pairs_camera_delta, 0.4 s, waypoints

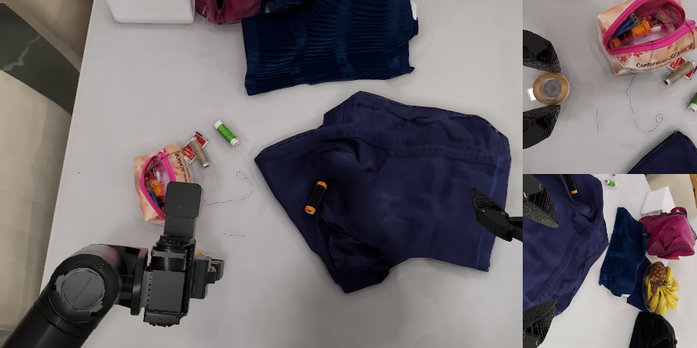R 346 -3 819, -38 -52 76, 89 -44 14, 92. L -109 147 921, 3 4 100, 99 12 -4, 42. Camera 958, 0 -32 -95

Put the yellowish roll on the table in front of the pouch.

L: position x=+0 y=+9 z=+15 rotation rx=-0.6 ry=+0.0 rz=+0.0 grip=-42
